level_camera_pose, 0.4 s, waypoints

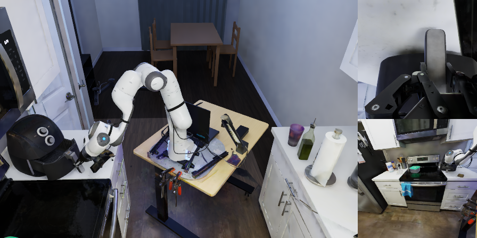R -586 1081 1142, -60 75 27, -40 1 -92, 34. Camera 1160, 0 56 83, 100 0 0
R354770535440575527460501408034

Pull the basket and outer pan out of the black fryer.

R356770534439574527460500408000
